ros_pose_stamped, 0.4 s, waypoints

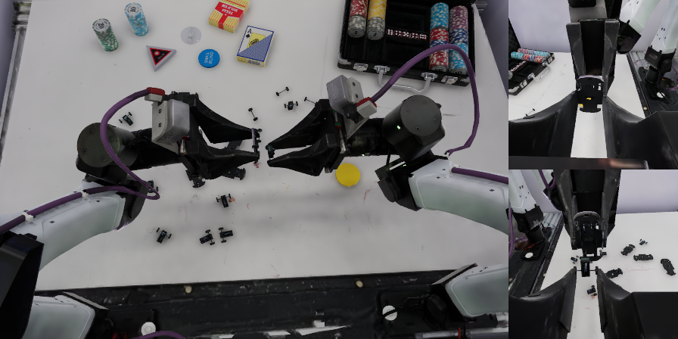R 240 -24 213, -2 100 10, 100 3 -5, 28. L 245 18 239, 2 -99 17, -100 -2 0, 29. Camera -24 28 803, 37 -2 -93, -7 -100 0
right_pose: {position: {x: 0.2404, y: -0.0237, z: 0.2127}, orientation: {x: -0.483, y: -0.468, z: -0.503, w: 0.543}}
right_gripper: {position: 0.0276}
left_pose: {position: {x: 0.2449, y: 0.0182, z: 0.2395}, orientation: {x: 0.459, y: -0.452, z: 0.545, w: 0.536}}
left_gripper: {position: 0.0286}

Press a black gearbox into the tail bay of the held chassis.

right_pose: {position: {x: 0.2453, y: -0.0195, z: 0.2284}, orientation: {x: -0.467, y: -0.470, z: -0.525, w: 0.535}}
right_gripper: {position: 0.0000}
left_pose: {position: {x: 0.2448, y: 0.0182, z: 0.2396}, orientation: {x: 0.459, y: -0.452, z: 0.546, w: 0.536}}
left_gripper: {position: 0.0000}
